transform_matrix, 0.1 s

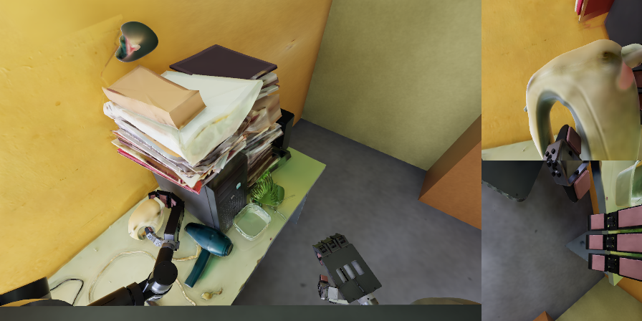R 364 -289 146, 30 78 -55, 89 -44 -14, 48, tips -26 91 161, -30 138 166, -36 162 144, -32 181 117. L 566 377 132, 40 49 -78, -82 -18 -54, 66, tips -36 -90 165, 3 -178 185, -14 -194 156, -20 -209 125. Base. Camera 110 -1 1000, 67 0 -75, 0 -100 0
right matrix: 0.351 0.888 0.297 0.364 0.443 -0.437 0.783 -0.289 0.825 -0.143 -0.547 0.146; gripper: 0.048; thumb: -0.026 0.091 0.161; index: -0.030 0.138 0.166; middle: -0.036 0.162 0.144; ring: -0.032 0.181 0.117
left matrix: 0.400 -0.825 0.400 0.566 -0.855 -0.178 0.488 0.377 -0.331 -0.537 -0.776 0.132; gripper: 0.066; thumb: -0.036 -0.090 0.165; index: 0.003 -0.178 0.185; middle: -0.014 -0.194 0.156; ring: -0.020 -0.209 0.125
base: 0.000 0.000 0.000

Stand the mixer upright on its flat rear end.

right matrix: 0.352 0.887 0.297 0.364 0.443 -0.438 0.782 -0.289 0.824 -0.144 -0.548 0.146; gripper: 0.047; thumb: -0.027 0.091 0.161; index: -0.030 0.139 0.166; ring: -0.031 0.182 0.118
left matrix: 0.383 -0.834 0.397 0.566 -0.860 -0.165 0.483 0.376 -0.337 -0.527 -0.780 0.129; gripper: 0.064; thumb: -0.037 -0.089 0.164; index: 0.003 -0.178 0.184; middle: -0.015 -0.194 0.155
base: 0.000 0.000 -0.001
